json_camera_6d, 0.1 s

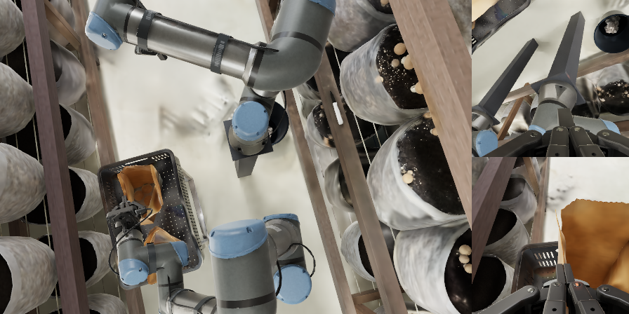R -381 148 1134, -34 -56 76, 94 -26 23, 2. L -217 -298 974, 35 49 80, 32 -86 39, 0. Camera 2192, 0 -18 -98
{"right": {"position": [-0.381, 0.148, 1.134], "rotation": [-0.071, -0.789, -0.610, 0.939, -0.258, 0.225], "gripper": 0.002}, "left": {"position": [-0.217, -0.298, 0.974], "rotation": [-0.880, -0.125, 0.459, 0.324, -0.864, 0.386], "gripper": 0.000}}

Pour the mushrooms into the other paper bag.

{"right": {"position": [-0.381, 0.140, 1.091], "rotation": [-0.069, -0.790, -0.609, 0.939, -0.258, 0.227], "gripper": 0.002}, "left": {"position": [-0.217, -0.298, 0.974], "rotation": [-0.880, -0.125, 0.459, 0.324, -0.864, 0.386], "gripper": 0.000}}
